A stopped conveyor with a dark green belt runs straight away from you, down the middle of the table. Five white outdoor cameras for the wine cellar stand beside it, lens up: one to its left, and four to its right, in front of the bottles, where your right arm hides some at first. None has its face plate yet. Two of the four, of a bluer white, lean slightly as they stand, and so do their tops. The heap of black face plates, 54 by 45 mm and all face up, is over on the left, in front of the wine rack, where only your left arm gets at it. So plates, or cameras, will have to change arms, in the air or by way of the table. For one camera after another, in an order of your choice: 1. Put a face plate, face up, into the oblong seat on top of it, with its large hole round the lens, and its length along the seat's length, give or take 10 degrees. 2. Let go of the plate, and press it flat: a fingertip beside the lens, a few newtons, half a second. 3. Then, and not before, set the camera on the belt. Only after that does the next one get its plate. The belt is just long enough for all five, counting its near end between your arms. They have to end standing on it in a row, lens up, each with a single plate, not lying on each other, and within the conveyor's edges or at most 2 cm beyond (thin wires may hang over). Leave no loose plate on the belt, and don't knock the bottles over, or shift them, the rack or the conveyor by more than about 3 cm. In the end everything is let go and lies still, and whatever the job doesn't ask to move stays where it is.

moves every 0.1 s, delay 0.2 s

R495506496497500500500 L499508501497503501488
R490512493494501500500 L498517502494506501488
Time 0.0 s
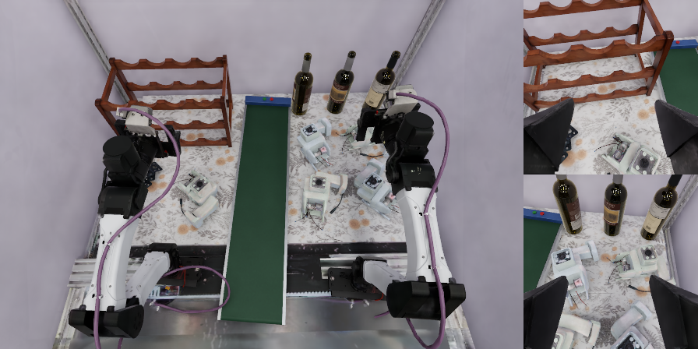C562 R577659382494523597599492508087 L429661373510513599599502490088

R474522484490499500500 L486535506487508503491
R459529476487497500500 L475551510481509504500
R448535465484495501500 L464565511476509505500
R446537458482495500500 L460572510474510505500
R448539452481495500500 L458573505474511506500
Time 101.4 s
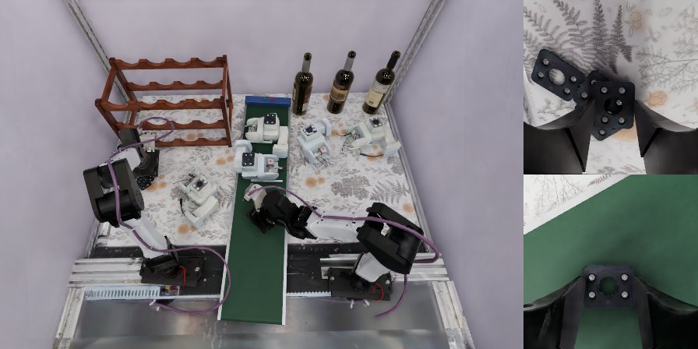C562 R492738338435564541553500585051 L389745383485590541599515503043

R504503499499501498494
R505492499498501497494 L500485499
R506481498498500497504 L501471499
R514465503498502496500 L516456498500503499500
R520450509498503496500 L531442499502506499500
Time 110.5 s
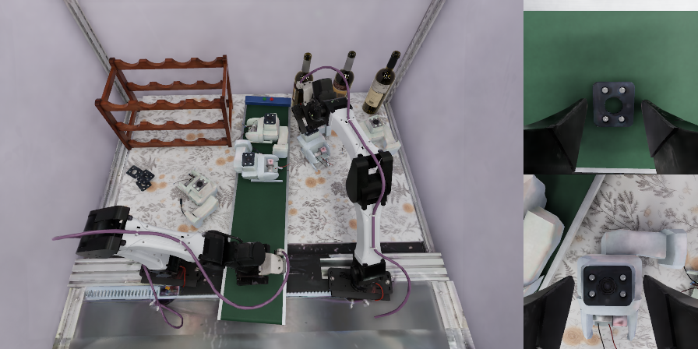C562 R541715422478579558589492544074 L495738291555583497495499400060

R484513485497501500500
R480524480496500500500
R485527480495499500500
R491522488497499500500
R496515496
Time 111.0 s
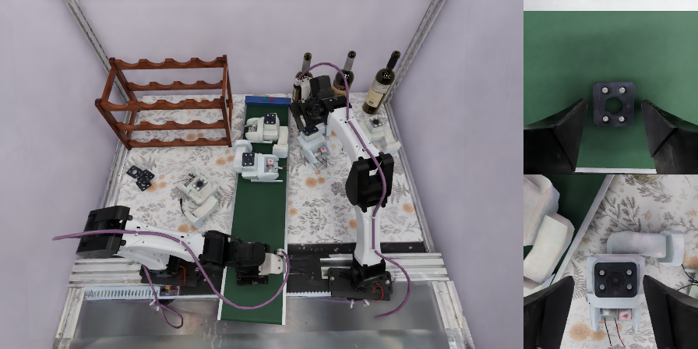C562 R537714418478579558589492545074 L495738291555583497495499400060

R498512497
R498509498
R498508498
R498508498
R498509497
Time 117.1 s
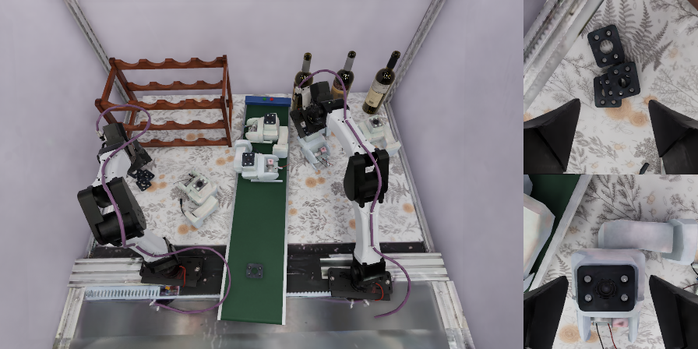C562 R543723420482584552589492544087 L382728379463583541575501566074

R499504499 L499498500
R500505498
R500506498
R500506498
R500507498
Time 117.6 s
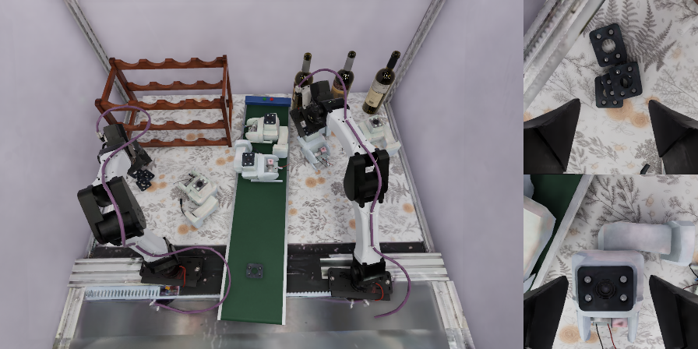C562 R543722421482583553589492544087 L382728378462583541574501567074

R500508498
R500508498498500500460
R500508498498500500460
R501507498498500500460
R502507498498501499460
R502507498498501499460
R502507498498501499460
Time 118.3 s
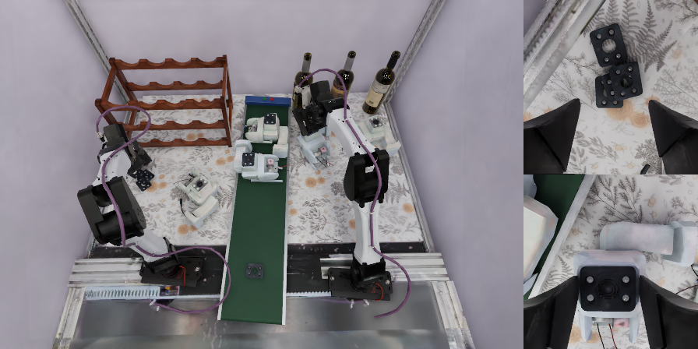C562 R542722420481583552589493544063 L382728378462583541574501567074

R502507498
R502507498
R502493499
R502480499499501499490
R503459494
R504440488499500499490
R506414477503500501490
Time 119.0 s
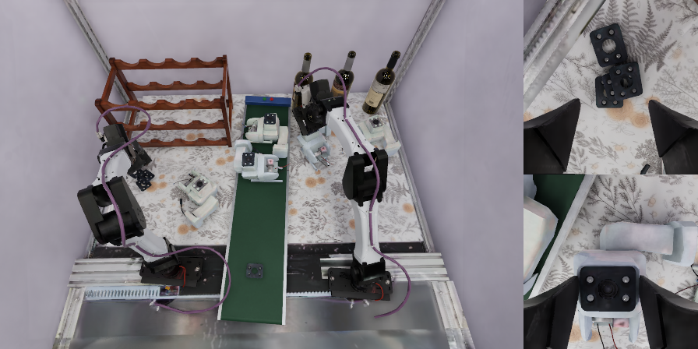C562 R542722421481584550589493545063 L382728378462583541574501567074

R508399468507500501490
R497413452505495501490
R484418442505491501490
R464424438508484502490
R447432435510479503490
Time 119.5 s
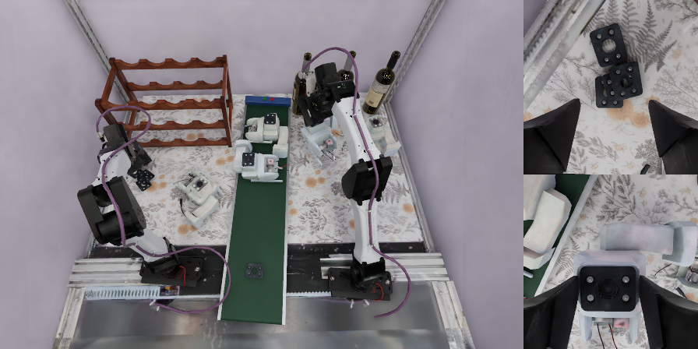C562 R543700412481585549589493545063 L382728378462583541574501567074

R440451430509474503490
R440465430508472503490
R445474431507471503490
R448474434509471505490
R452473431510470506490
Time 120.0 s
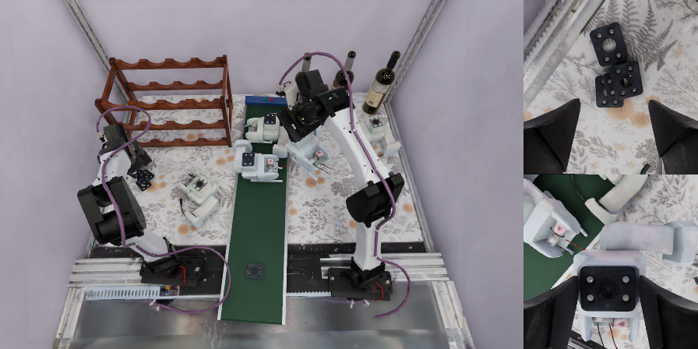C562 R522689384469586541572494569063 L382729378462583541574501567074

R456473427510469507490
R462472423509468507490
R466473422509467508490
R471477421508467508490
R474481421508467509490
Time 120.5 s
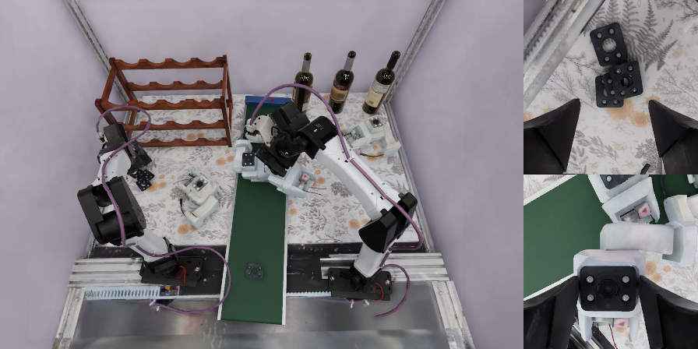C562 R507688354456586527543494590063 L382729378462583541574501567074

R473489435508470510490
R470495449508474511490
R462512479507482510490
R454526502506489509490
R450531517505495508490
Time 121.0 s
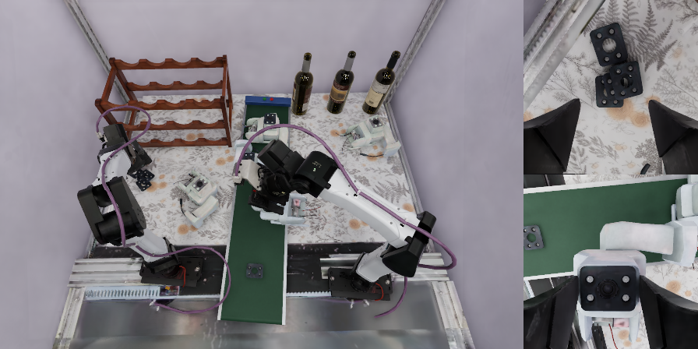C562 R499691328447584511510494599063 L382728378462583541574501567074

R448534523504497507490
R456523519504498507490
R465512515504498507490
R479503509504499505490
R489501505503499503490
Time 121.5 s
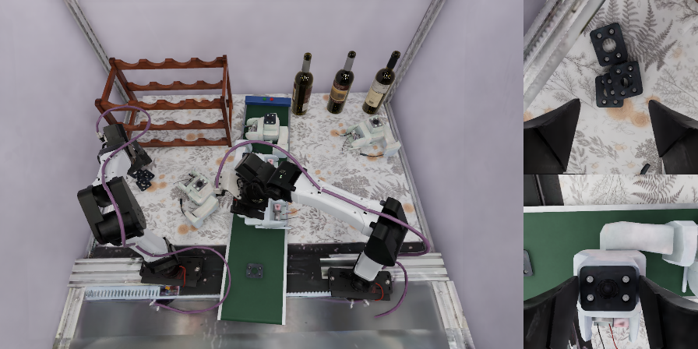C562 R487708333449586508507495600063 L382728378462583541574501567074

R493496503503499504490
R493491502503499505490
R494489502503499505490
R494489502503499505490
R494489502503499505490
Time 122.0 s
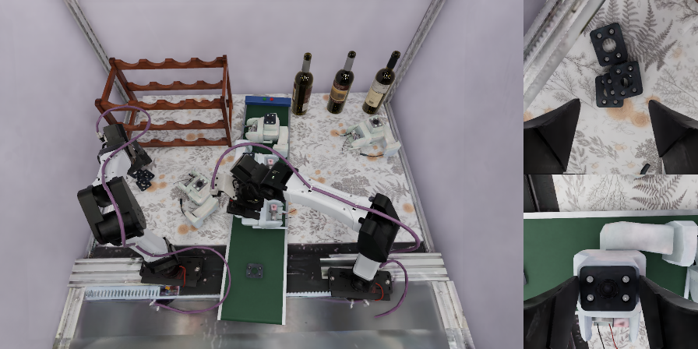C562 R484711334450586507507495600063 L382728378462583541574501567074

R494489502503499505490
R494490501503499505490
R495491501503499504490
R497492500502499503490
R499492499
R500493498
R501494498
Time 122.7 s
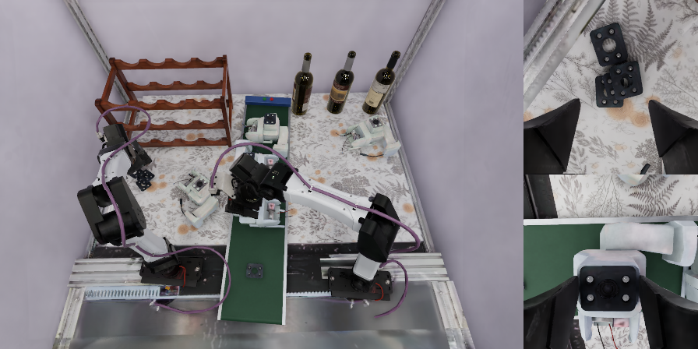C562 R483711335448585509507494600063 L382728378462583541574501567074

R501496498
hold
R501502500
R501503500
R501503500
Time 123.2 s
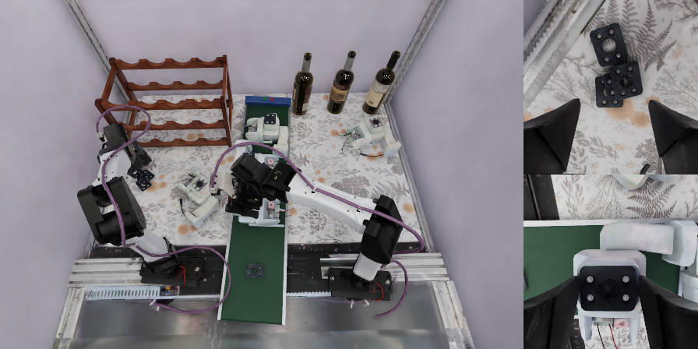C562 R483708334446584510506493600063 L382728378462583541574501567074

R501503500
R501503500
R500503500
R501503500
R501503500
R501503500
R498506506500500500490
R496510512500501501490
R497519512499501500490
R498528510498501499490
R500527507498501498490
R501521506
R503518504498501497490
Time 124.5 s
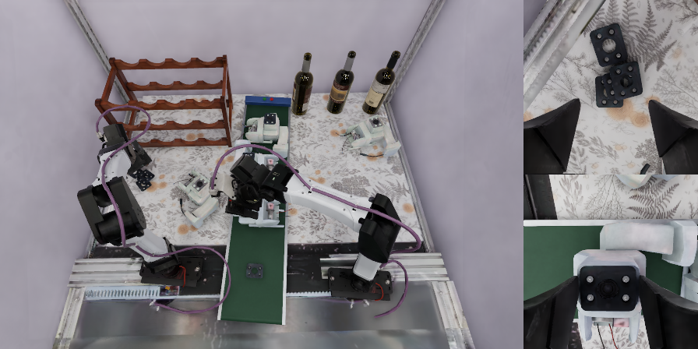C562 R483714335448585508505494600063 L382728378462583541574501567074

R508525502496502494490
R508525502496502494526
R507524502496502494526
R507524502496502494524
R505516503497502496500
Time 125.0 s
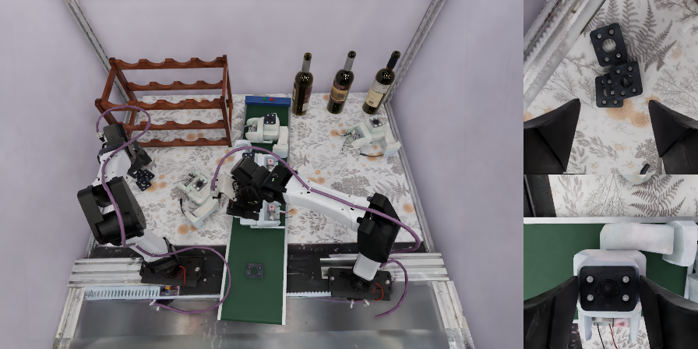C562 R484716334449586507505495600085 L382728378462583541574501567074

R504510504498502497500
R504508504499502498500
R504508503499501498500
R505493501
R505476498
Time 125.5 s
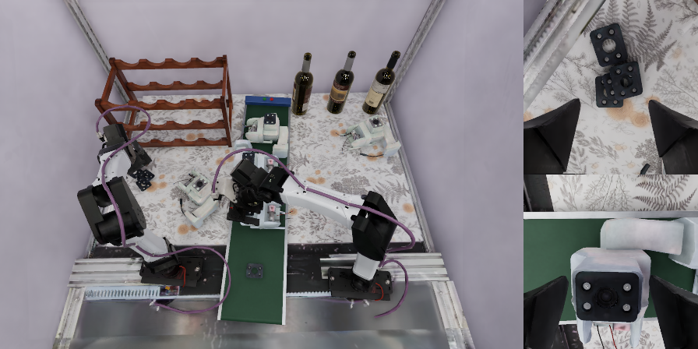C562 R485719335451587506506496600087 L382728378462583541574501567074

R501458495
R496443493501500502500
R494451483502501505482
R497469472501502507482
R505485448499503509487
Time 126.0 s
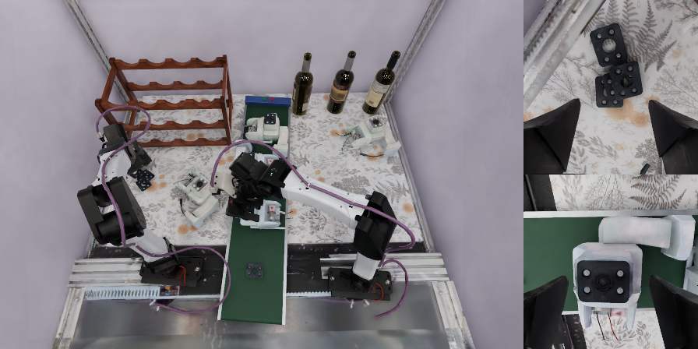C562 R483708336449586507506495600082 L382728378462583541574501567074

R507487434499503513500
R509491429500503518500
R507494431502504522500
R511510439501504521500
R512522445501505520500
